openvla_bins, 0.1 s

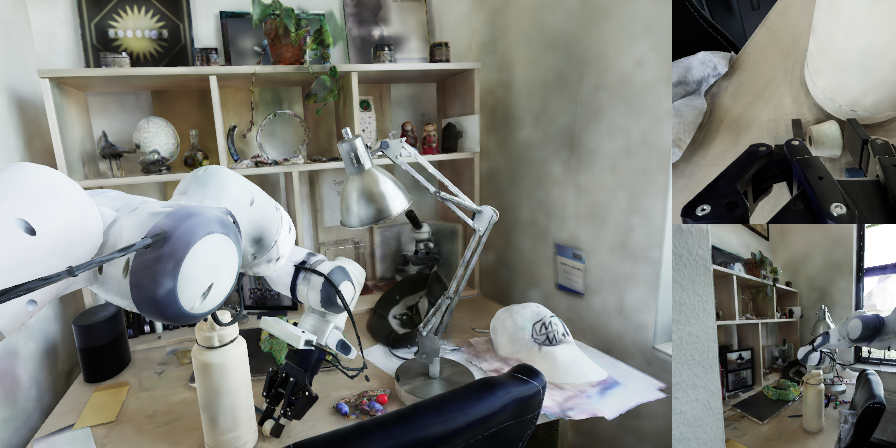R -123 380 728, -45 84 -31, -67 -9 74, 37. Camera 523, -6 -98 -19

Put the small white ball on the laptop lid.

128 128 128 128 128 128 104
